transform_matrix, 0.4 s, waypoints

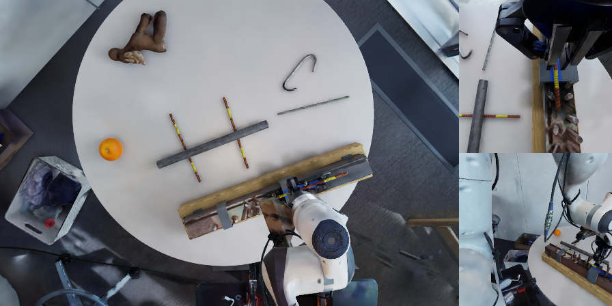R 521 59 171, -1 2 -100, -94 -34 0, 21. Camera 757 231 1100, -13 1 -99, 1 -100 -1
matrix: 0.343 -0.939 -0.007 0.521 -0.939 -0.343 0.021 0.059 -0.022 -0.001 -1.000 0.171; gripper: 0.021

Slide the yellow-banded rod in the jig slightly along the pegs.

matrix: 0.359 -0.933 -0.005 0.516 -0.933 -0.359 0.004 0.058 -0.005 0.003 -1.000 0.147
